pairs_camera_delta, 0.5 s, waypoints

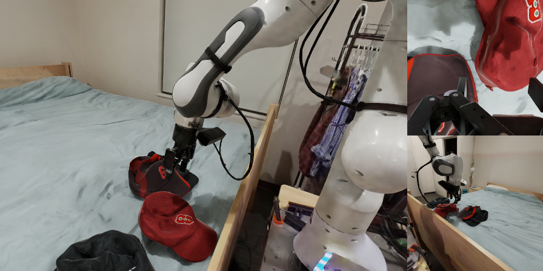R -88 124 677, -25 93 27, -43 14 -89, 76. Camera 573, 10 -90 -42

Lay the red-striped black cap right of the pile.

position x=-71 y=-60 z=+105 rotation rx=+7.4 ry=-6.8 rz=-4.8 grip=-17
